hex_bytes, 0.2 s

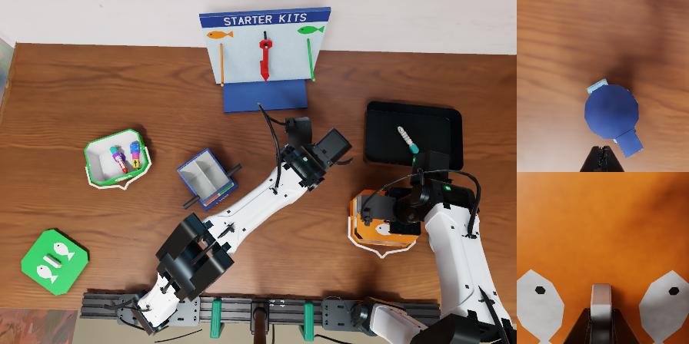R 316 775 87, 0 100 1, 8 -1 100, 9. L 87 770 245, -4 87 50, 100 1 8, 0. Camera 874, 0 97 25, 100 0 0

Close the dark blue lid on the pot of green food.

7FE7FE802800800800FFF800800800800800800FFF
